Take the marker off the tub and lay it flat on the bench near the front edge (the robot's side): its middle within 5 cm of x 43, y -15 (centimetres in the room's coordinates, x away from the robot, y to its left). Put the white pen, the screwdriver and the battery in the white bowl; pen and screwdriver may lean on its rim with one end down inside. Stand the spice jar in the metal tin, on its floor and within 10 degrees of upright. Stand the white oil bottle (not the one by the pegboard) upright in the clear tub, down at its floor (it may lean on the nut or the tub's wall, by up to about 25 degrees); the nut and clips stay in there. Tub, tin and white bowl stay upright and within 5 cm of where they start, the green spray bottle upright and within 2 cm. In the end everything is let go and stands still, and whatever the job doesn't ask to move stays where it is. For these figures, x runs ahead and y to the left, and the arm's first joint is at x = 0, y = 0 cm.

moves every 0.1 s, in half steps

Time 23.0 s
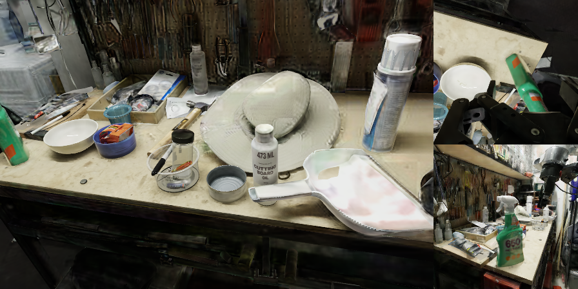C534 R365562392482595524402482494088e352471263

R530504495498502499460
R559508491494506498460
R562510490494506498460
R582510487493506495460
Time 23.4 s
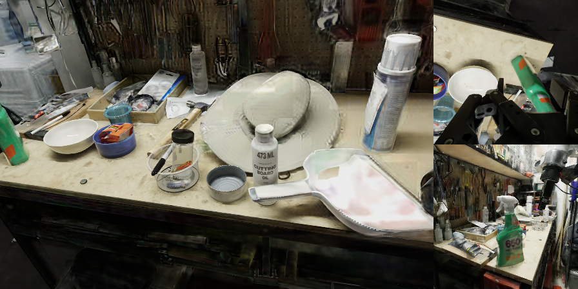C534 R369563391482596523402482497067e351471263

R591510487491504494460
R605508485491506494466
R589506488491504494475
R589506488490504494484
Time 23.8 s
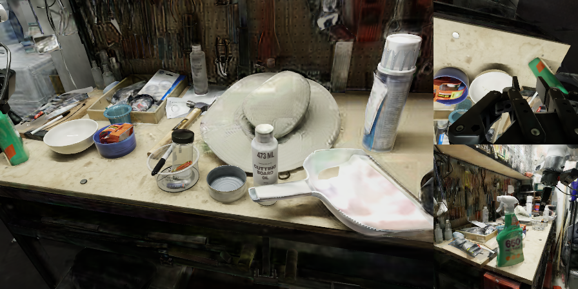C534 R381565389485596522401484502030e351470266

R591508487489504496493
R601508484487504495500
R588506485489502496500
R590506484489504496500
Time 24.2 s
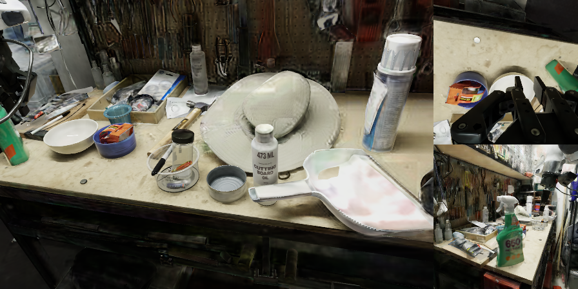C534 R393567388488597519401486506023e352468271

R595508484489504496500
R604508481487504495500
R588506483489502496500
R590508484488504497500
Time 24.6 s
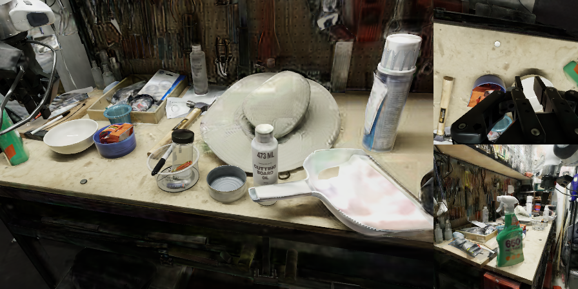C534 R405568386490598517401488510023e353466277

R593508483486504497500
R602510480487504495500
R588506483489504496500
R591508482489504496500
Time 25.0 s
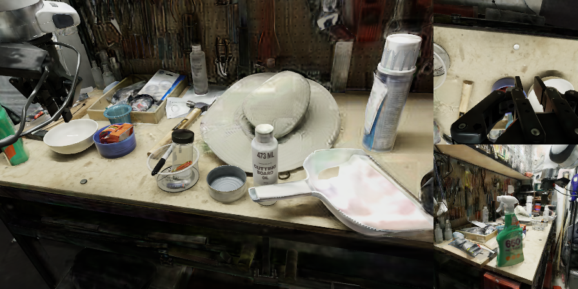C534 R417570384492599514402490515023e356465283

R595508482487504495500
R605508479487504495500
R588506483488502497500
R591508482488504497500
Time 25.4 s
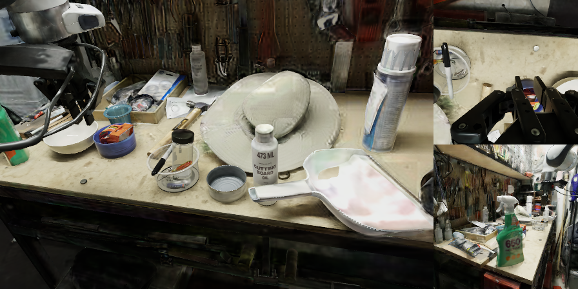C534 R429572382494599511402492518023e359464290

R595508482486504497500
R604508481486506497500
R586506483488504497500
R590508484488504497500
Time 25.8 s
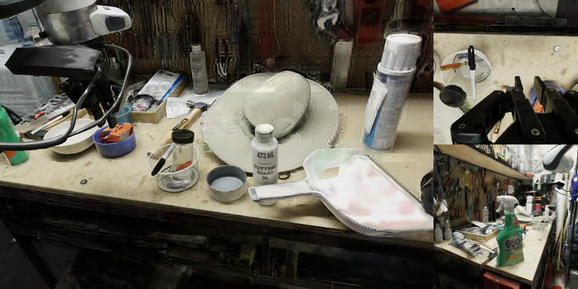C534 R441574380497600508403495523023e362464297

R586508484488504497500
R584506484490504498500
R577504485490504498500
R562502490491502501500
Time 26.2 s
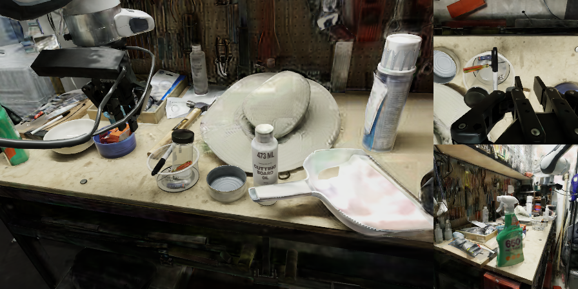C534 R451575378499600504403498526023e366465304

R550500492493502502500
R543498495
R536498495
R532498495497500503500
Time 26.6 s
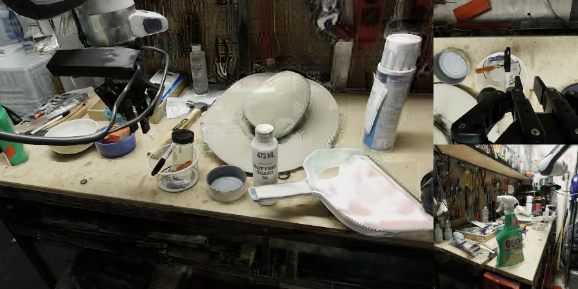C534 R457576377500600501404500527023e368466308

R529498497
R527496498
R527496498499502504500
R523496496
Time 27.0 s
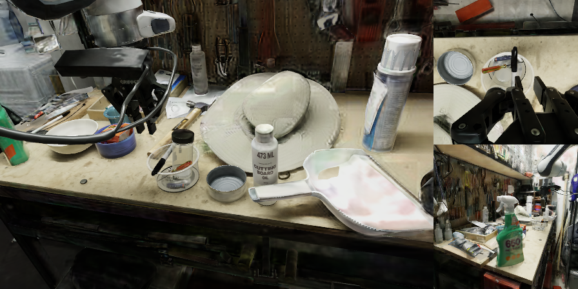C534 R460577376501600500404501527023e369467310

R519496497
R512494498
R509494499
R506492500
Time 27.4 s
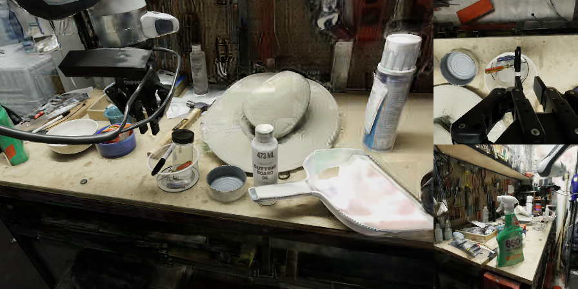C534 R461577376501600500404501528023e369467311

R504492500
R504494500
R504496500
hold
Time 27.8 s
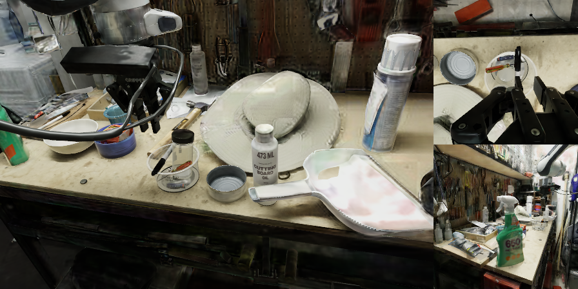C534 R462576376499600500404499528023e370467312

hold
hold
hold
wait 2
R502526505
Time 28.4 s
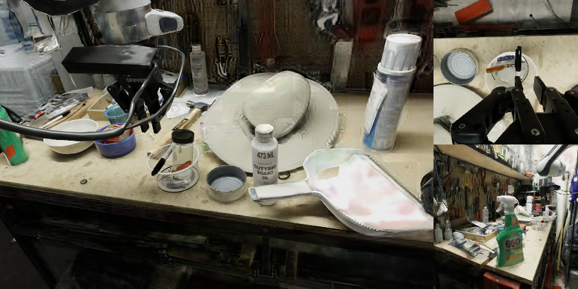C534 R462576376499600500404499528023e370467313

R505552509500498500500
R509576510
R513584510
R514580508
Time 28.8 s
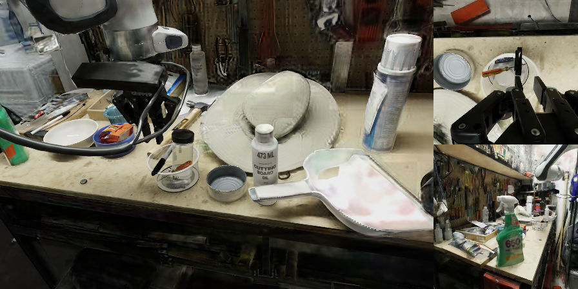C534 R462585377497600499404497527023e372469318

R510564506500498494500
R509550506502498494500
R505540504504500495500
R502532505504500495500
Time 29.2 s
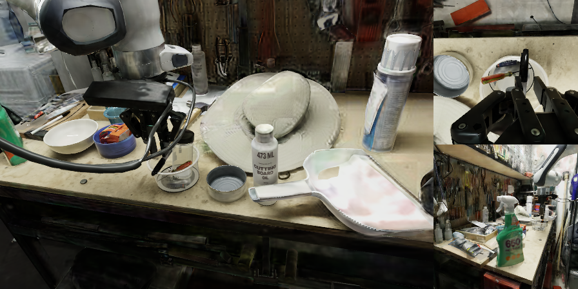C534 R463592377497600498404497527023e374471323

R503530503504500495500
R501524503504500495500
R500522504504500495500
R500522504504500495500
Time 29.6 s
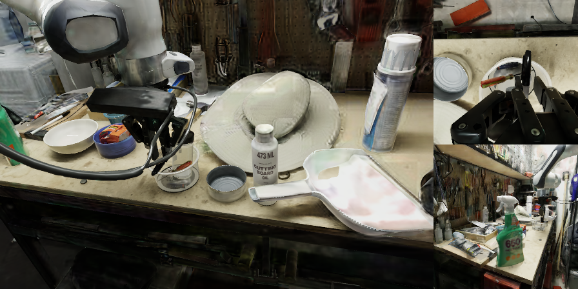C534 R463595377497600498404497527023e375472324

R500524504505500493500
R500522504505500493500
R499518504504498495500
R499512504504498495500
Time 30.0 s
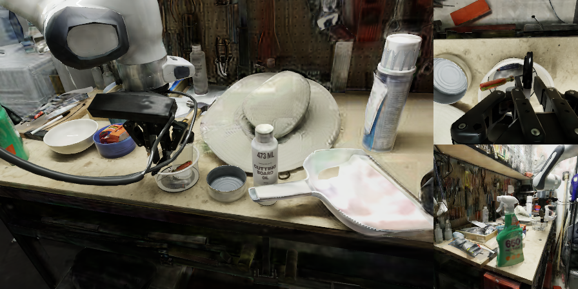C534 R463597377497600498404498527023e376473325

R500508504504500495500
R500506504504500495500
R500506504504500495500
R499506504
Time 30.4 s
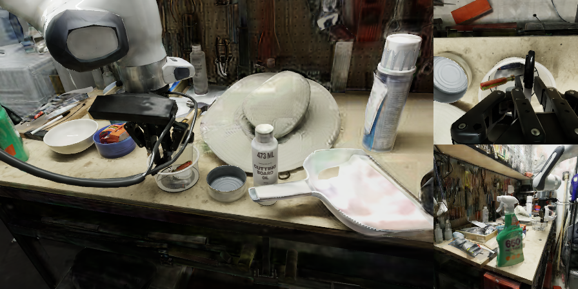C534 R464598378498600498404499526023e376473325

R497502503
R496500500
R496496500
R496494499
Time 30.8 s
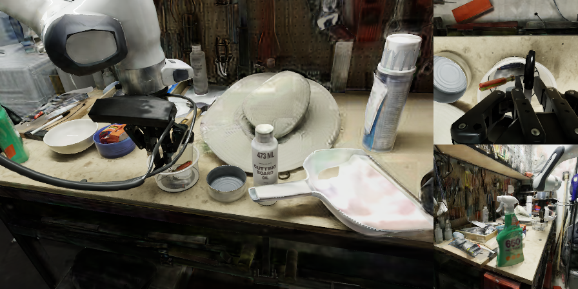C534 R464599378499600499403500526023e376473325

R498494499
R498494499
R496496499
R496496499
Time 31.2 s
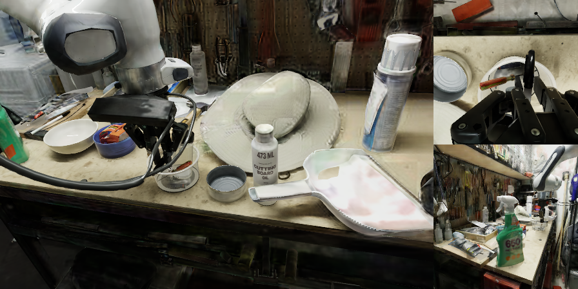C534 R464598378499600500403500526023e376472325

hold
hold
hold
hold
hold
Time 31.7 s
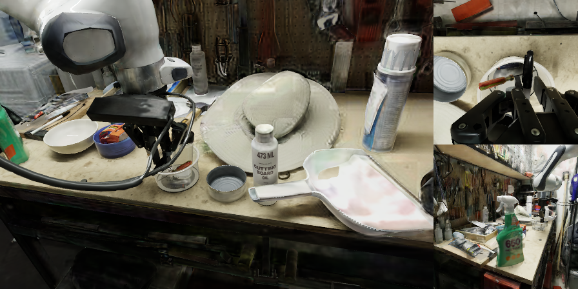C534 R463598378499600500404499526023e375472324

R500502500500500500476
R500502500500500500476
R500502500500500500479
R500500500500500500488
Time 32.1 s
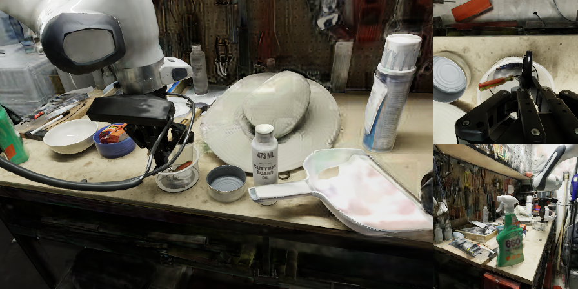C534 R463598378499600500404499526012e375472324

R500500500500500500488
R500500500500500500488
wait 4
R497470501500504500490
R493442502500506500490
R471442508500522500490
R450450512497534501490
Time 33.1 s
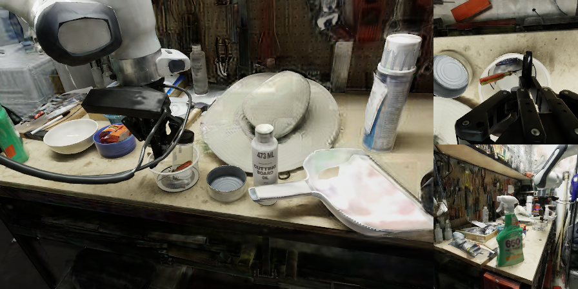C534 R462593379500600501405499533012e374471321

R432472514497544501490
R421492514495550502490
R418504511495552502490
R423508510496554500490
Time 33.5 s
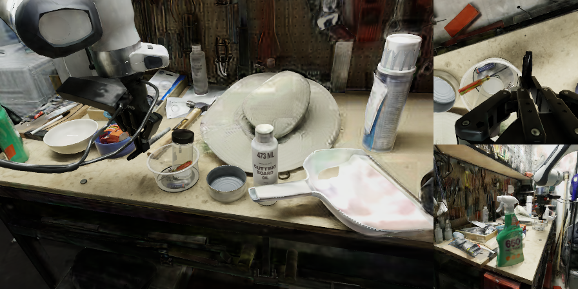C534 R452591382499600501417498555012e370468317

R427506510498554499490
R431506511499554497490
R432506514499554497490
R432506514499554497490
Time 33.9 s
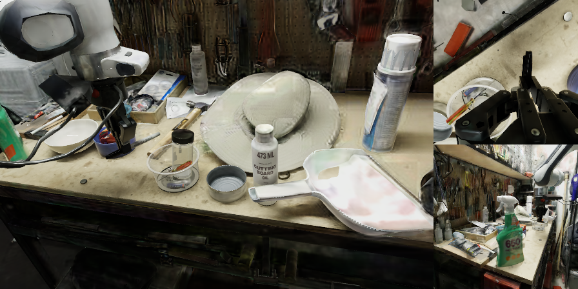C534 R442593384498600500433498574012e368467314

R431506516499554497490
R431506516500552496490
R431506516500552496490
R432508514500554496490
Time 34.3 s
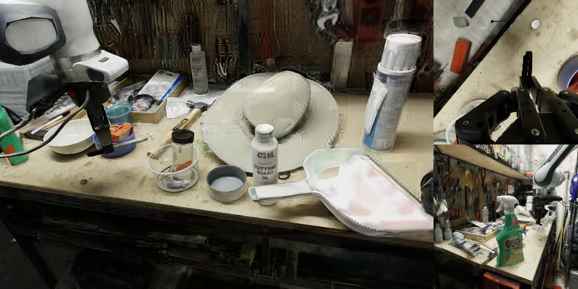C534 R430594388498600500458499591012e365466311

R434508515500554496490
R434508515499554497490
R433508517499554497490
R435508517499554497490
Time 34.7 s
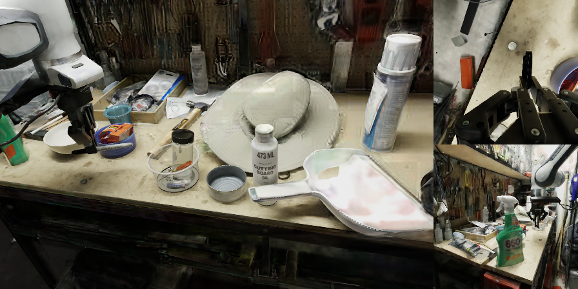C534 R419596391498600501485499599012e363465310

R435508517500554496490
R436508516500554496490
R438528514500552496490
R445540513499546497490
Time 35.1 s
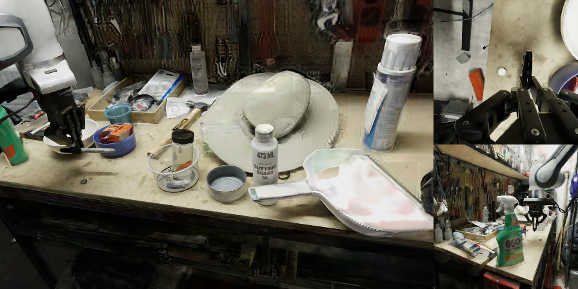C534 R409598394498600501512499599012e362465309

R460544508499536497490
R479550505499522497490
R494552504499512497490
R502552505
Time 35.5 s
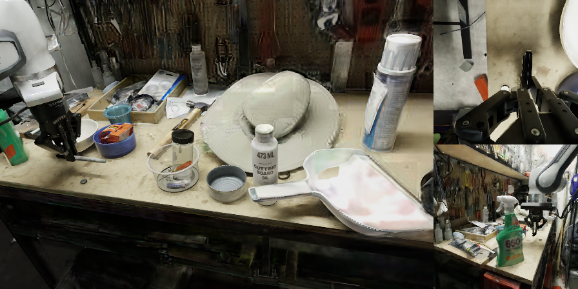C534 R405603394499600501523499597012e361466311

R504550506
R503544508
R502536507
R501532509
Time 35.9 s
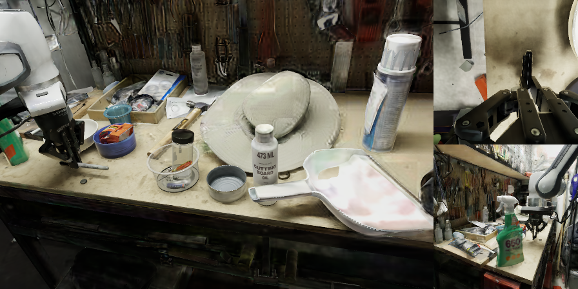C534 R405608393500600501524499597012e362466315

R501530509
R499530508
R499530508
R499526508
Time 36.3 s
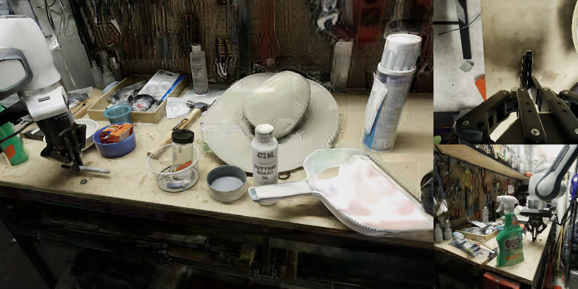C534 R405610394500600501525499597012e363467317

R499520508
R502516507
R502512507
R502512507
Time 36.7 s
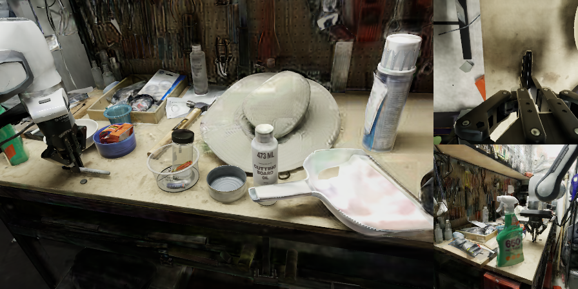C534 R405611394500600501525499597012e363467318

R502512507
R502510507
R502508505
R505504504
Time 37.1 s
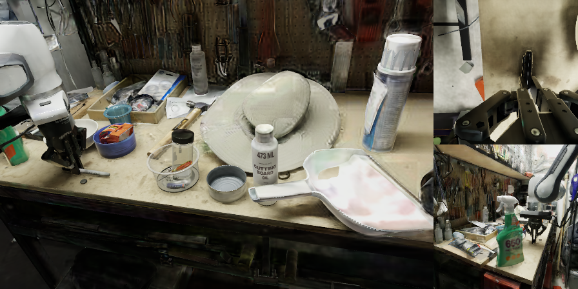C534 R404613394500600501525499597012e363468320

R507500505
R507498503
R504498501
hold
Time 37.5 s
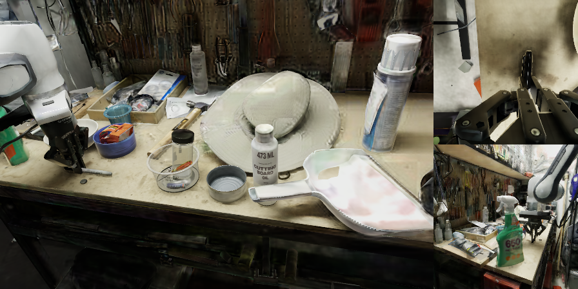C534 R405613395500600501525499597012e363468321

hold
hold
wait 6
R499498497500500500514
R499498497500500500514
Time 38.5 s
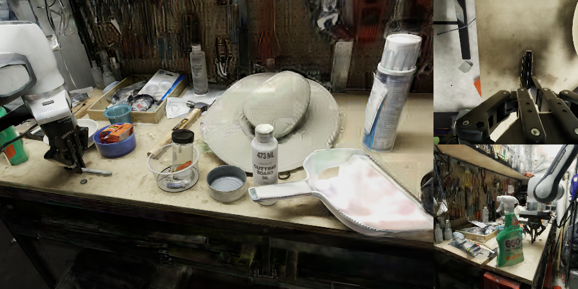C534 R405613395500600501524499597016e363468321

R499498497500500500514
R499498497500500500507
hold
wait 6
R501466496499502504500
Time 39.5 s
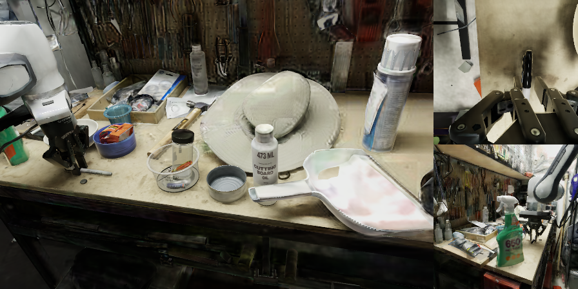C534 R405613395500600501525499597026e363468320

R503432497496504505500
R531396497495506507540
R561372498496510509540
R588390496495510507540
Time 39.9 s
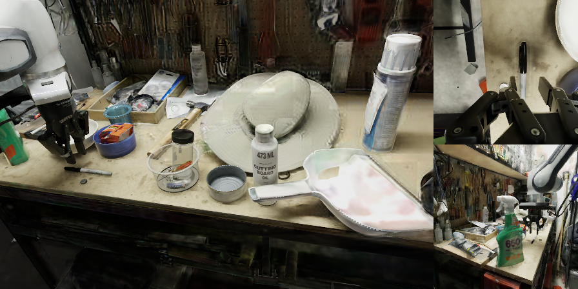C534 R409600394495600499528502596041e363466313

R602420491496508505535
R605450490494504504526
R581476496494502504518
R581484502494502504509
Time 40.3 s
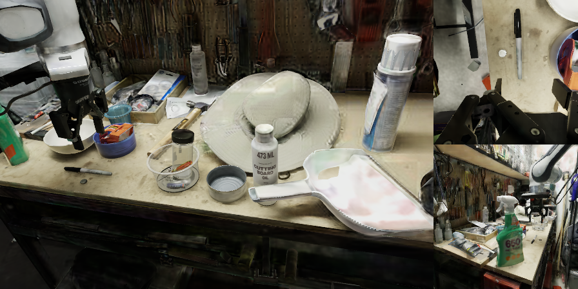C534 R422590391493600499531503595071e364466310

R586488506493502506500
R598488507493504506500
R585492508493504506500
R590492507493504506500
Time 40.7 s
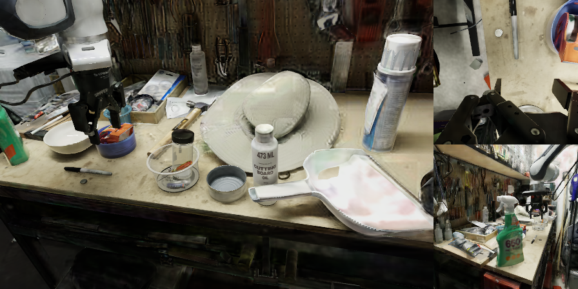C534 R433587390491600497533506594072e366467314

R591492508493502506500
R602488508493504506500
R589492509494502504500
R591494508493502506500
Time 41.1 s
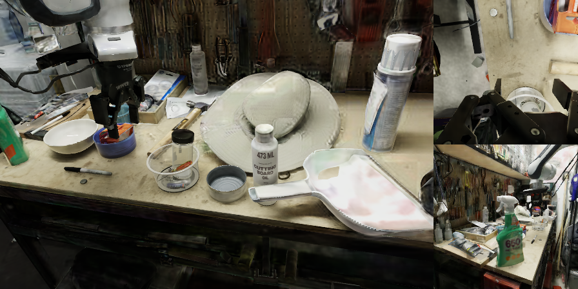C534 R444584389488599496535508593072e370469320

R593494509493502506500
R602490508493504506500
R589494509496504505500
R593494509495504507500
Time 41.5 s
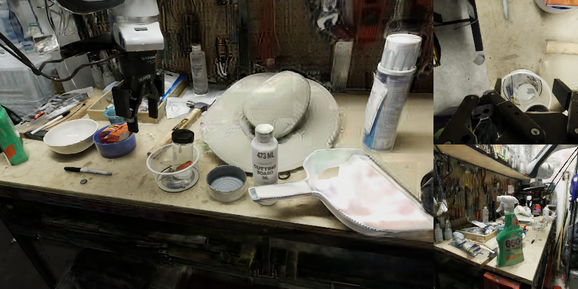C534 R454581389486599495537510592072e374472324

R590496507493502506500
R589496509493502506500
R584500510494502504500
R568504512496502505500
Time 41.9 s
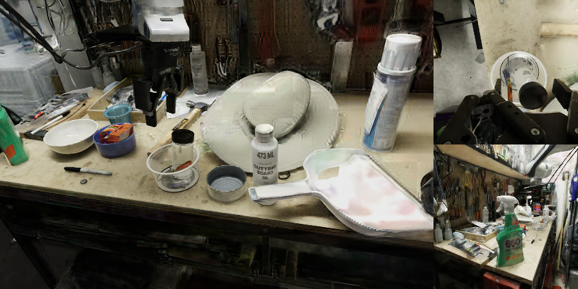C534 R466578388484599494539512591072e379476330

R558506510496500505500
R549508511
R546508509497500503500
R541508510
